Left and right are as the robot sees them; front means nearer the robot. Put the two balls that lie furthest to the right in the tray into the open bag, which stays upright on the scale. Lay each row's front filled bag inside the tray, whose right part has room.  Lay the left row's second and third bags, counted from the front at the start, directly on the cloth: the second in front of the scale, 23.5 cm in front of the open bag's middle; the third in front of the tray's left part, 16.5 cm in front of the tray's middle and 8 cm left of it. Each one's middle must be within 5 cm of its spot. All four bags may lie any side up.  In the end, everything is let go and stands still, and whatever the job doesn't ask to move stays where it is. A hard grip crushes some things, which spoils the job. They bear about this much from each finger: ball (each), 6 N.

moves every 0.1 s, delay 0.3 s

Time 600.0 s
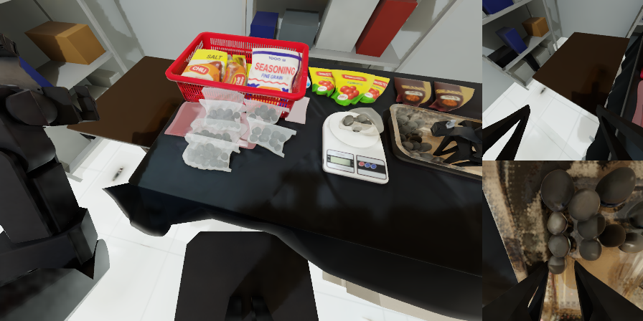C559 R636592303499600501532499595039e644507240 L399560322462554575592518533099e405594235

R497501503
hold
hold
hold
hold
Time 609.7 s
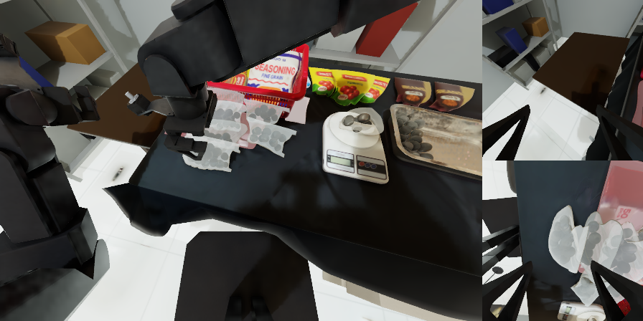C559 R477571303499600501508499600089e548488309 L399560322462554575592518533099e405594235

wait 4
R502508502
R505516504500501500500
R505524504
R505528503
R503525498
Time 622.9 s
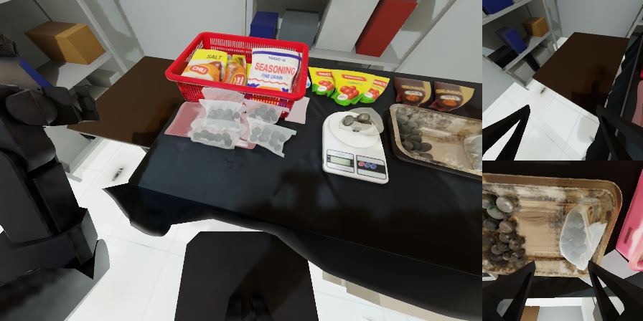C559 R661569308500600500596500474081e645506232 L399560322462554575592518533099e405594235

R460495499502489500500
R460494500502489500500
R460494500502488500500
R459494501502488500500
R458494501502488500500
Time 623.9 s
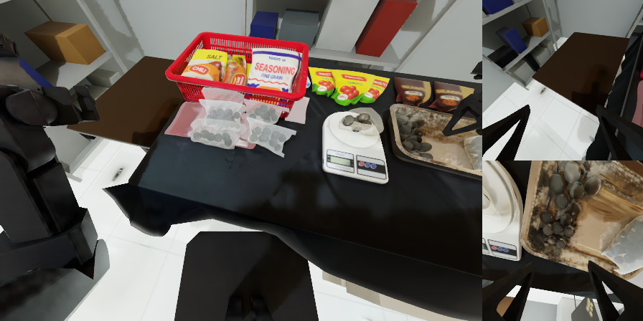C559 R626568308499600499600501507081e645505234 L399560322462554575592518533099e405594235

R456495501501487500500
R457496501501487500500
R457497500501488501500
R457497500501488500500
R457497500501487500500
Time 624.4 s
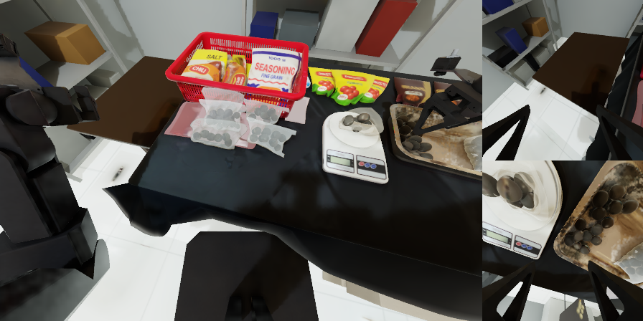C559 R607567310500600499597500524081e643503242 L399560322462554575592518533099e405594235

R457498499501487500500
R458499498500488500500
R458500497500488500500
R458501498500487500500e482485530
R458501497499487501500e480483531
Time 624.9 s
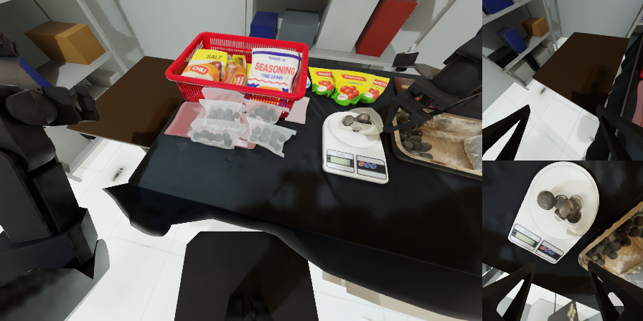C559 R589566312500600501592500540081e639500254 L399560322462554575592518533099e405594235

R462498498500488499500
R462496500502489500500
R461497499501488500500
R460498498500488500500
R459499499501488500500e471486530
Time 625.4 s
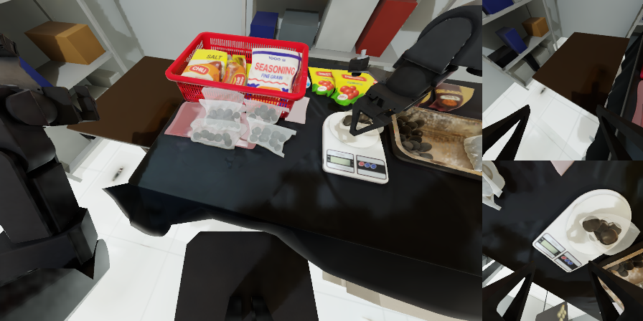C559 R568567313499600500582501557081e629495271 L399560322462554575592518533099e405594235

R460501497500488500500e469487529
R464501497500488498500
R463497501501489500500
R462498502501490500500
R462498504501490500500
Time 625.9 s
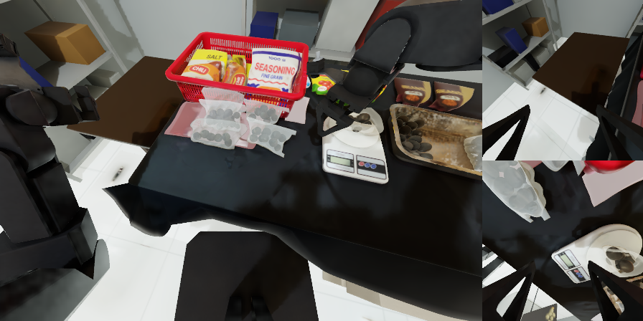C559 R549568313500600499570501571081e616491285 L399560322462554575592518533099e405594235

R463501503500490500500
R463503503500491501500e465495520
R463502503500491501500e464494518
R464500505501490499500
R464501506501491499500
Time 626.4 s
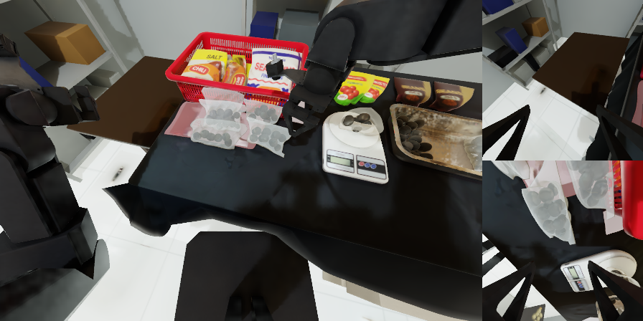C559 R530567314498600500556501583081e600489296 L399560322462554575592518533099e405594235

R464500506501491500500
R463501505500491500500
R463502505501491501500
R462501506501491501500
R463501505500491500500e463499508
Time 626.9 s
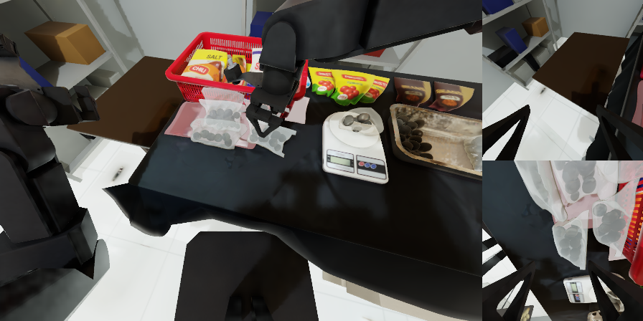C559 R514568315500600500542500591081e584488304 L399560322462554575592518533099e405594235

R462501506501492500500e462498506
R465501506501493500500
R478499506501495501500
R483500506501497501500
R484501505501497500500e482496500
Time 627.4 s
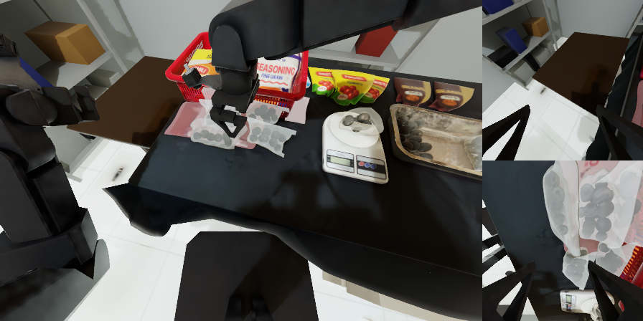C559 R494569316500600499524501597081e567489309 L399560322462554575592518533099e405594235

R481501503501496500500e478495499
R485499502501496499500
R491498505
R492498506501499500500
R492498504501498500500
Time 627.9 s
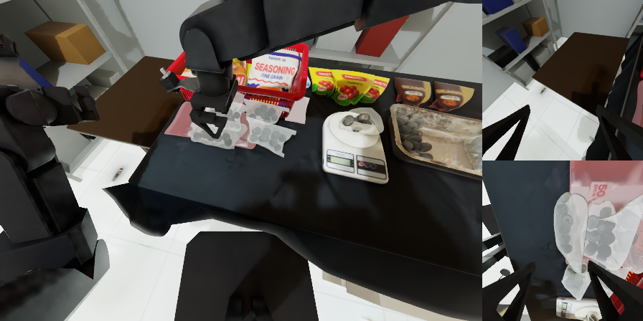C559 R485570316499600498517502598081e557489309 L399560322462554575592518533099e405594235

R492498503501498500500e490494497
R492498503e490493497
R494498504502498500500
R497496505
R500496504
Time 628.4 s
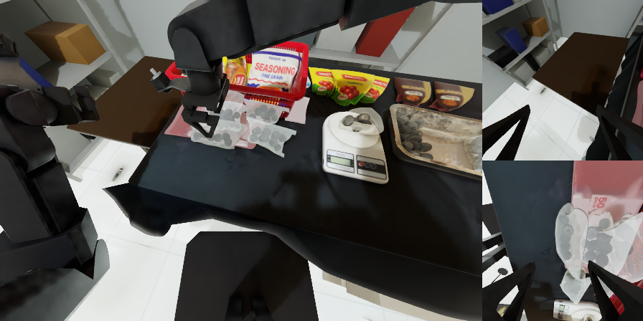C559 R481571317500600498514502599081e553489309 L399560322462554575592518533099e405594235

R501496504
R501496504
R501496504
R501496504
R501497503
R501499502
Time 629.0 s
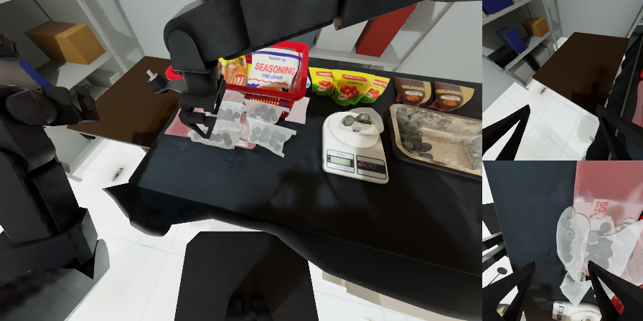C559 R480571317499600498513502599081e552489309 L399560322462554575592518533099e405594235

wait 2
R503508504500502500500
R506517506
R506525503
R503530497
R501528490497501499500
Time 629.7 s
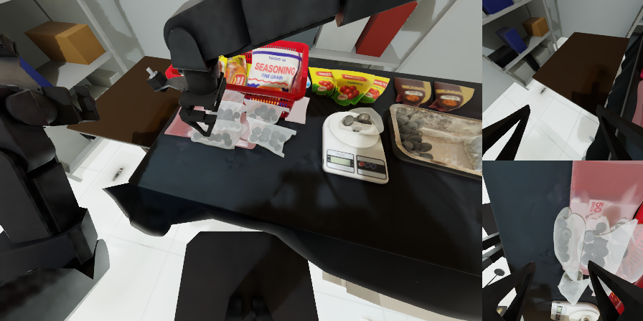C559 R481571318499600501513499599081e551488309 L399560322462554575592518533099e405594235

R500522486
R497518484e500520505
R497519482e500523506
R497520479496498500500
R500519483496498500500
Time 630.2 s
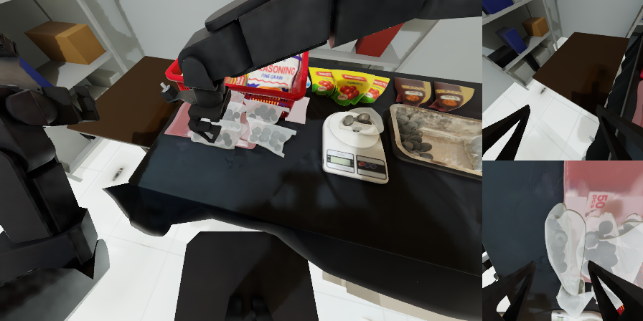C559 R482579320499600503517497598081e551493311 L399560322462554575592518533099e405594235

R501517487497499499500
R501516490
R501516490e501518504
R501517490e502520504
R499514489497499501500
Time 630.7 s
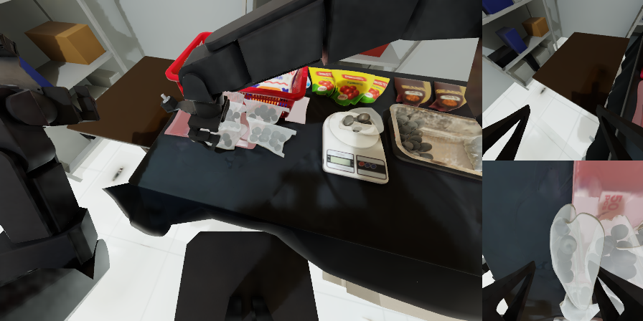C559 R481584317499600502517498599081e551499312 L399560322462554575592518533099e405594235

R499507493498499501460
R500504494498499500460
R500504494498500500460
R500504494498500500460
R500504494498500500463
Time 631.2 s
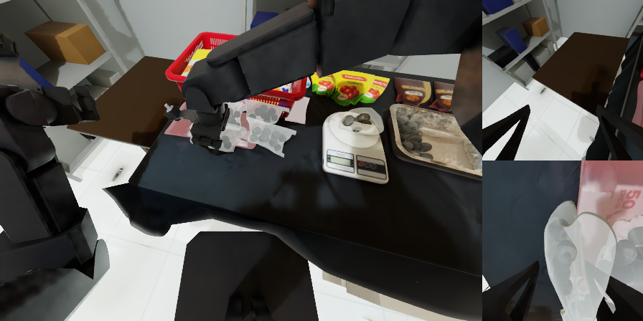C559 R482588316500600502516498599049e550502313 L399560322462554575592518533099e405594235

R501504494498500500468
R501504494498500500472
R500504495498499500473
R500504494498499500473
R501504496
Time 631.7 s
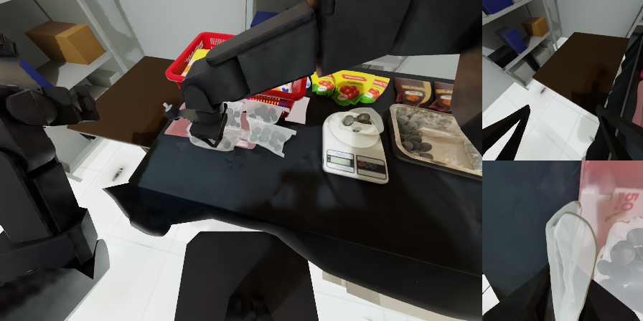C559 R481588316499600502516498599029e551503313 L399560322462554575592518533099e405594235

R501504496
R501504496
R501504496
R501504496
R501504496
R501504496
R501504496
R500490492
R499477488
R500467485
R501460489503499502490
R515464491503500502490
R528474488500501502490
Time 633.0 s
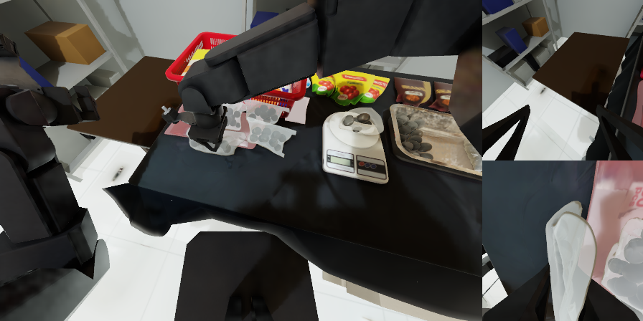C559 R481586311501600497516502599029e552502313 L399560322462554575592518533099e405594235

R528484489
R528489490
R530491489500500501490
R534492490
R536493492499501500490
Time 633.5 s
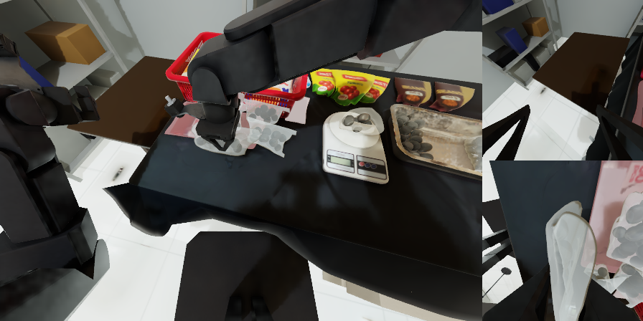C559 R490576305499600497517503598029e562495311 L400560322462554575592518533099e405594235

R535494490
R534495490500501501490
R535495489500501501490
R536495490500501500490
R535495491
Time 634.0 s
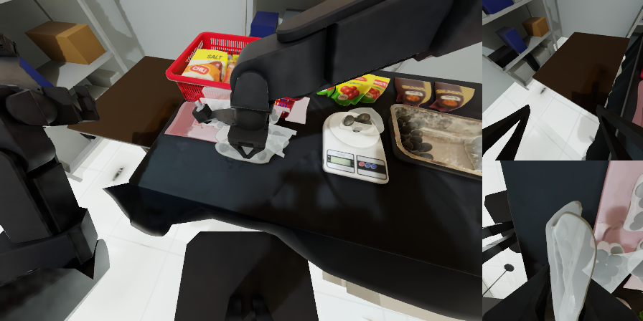C559 R506576297498600493518508598029e578494308 L399560322462554575592518533099e405594235

R534495491500501501490
R535495489
R534496491500501500490
R534496489
R534496490501501501490
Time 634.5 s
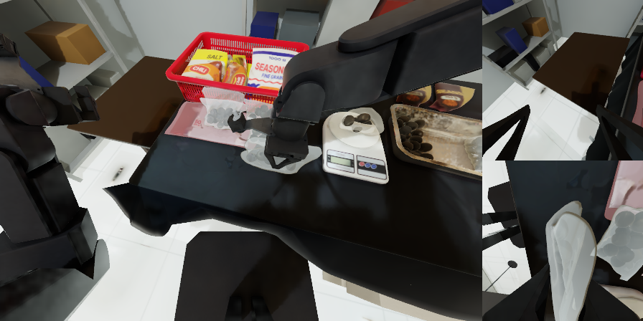C559 R521576292497599490519510598029e592494302 L399560322462554575592518533099e405594235

R534496490500502501490e541504473
R534497490e541507471
R534499489500502501490
R532500487498502501490
R534500487
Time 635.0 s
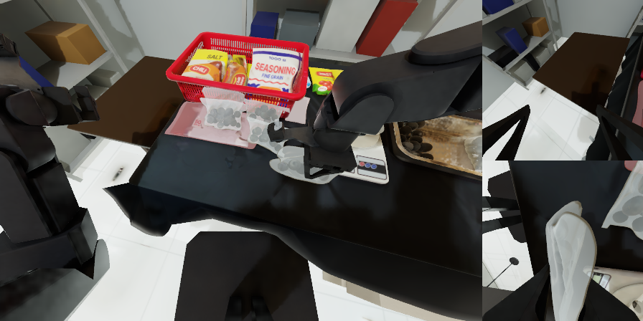C559 R538576287497599489520512597029e610494292 L399560322462554575592518533099e405594235

R534500489
R533500489499502500490e535512458
R533499491e533513455
R531500491500503502490
R531501490499503501490
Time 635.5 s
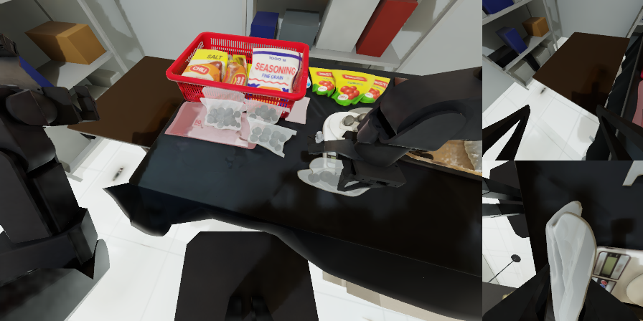C559 R554577280497599485521515597029e627498276 L399560322462554575592518533099e405594235

R525508495
R518513499501503500490
R514514500500503500490
R511511501e507512488
R507510503e505512493
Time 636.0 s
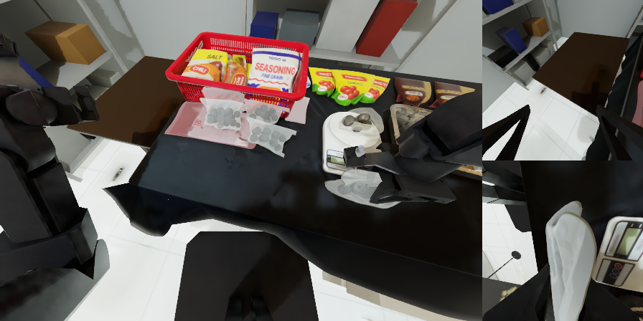C559 R567579274496599484520516597029e638503257 L399560322462554575592518533099e405594235

R504509505
R503507506
R503507506
R503508505
R503508505
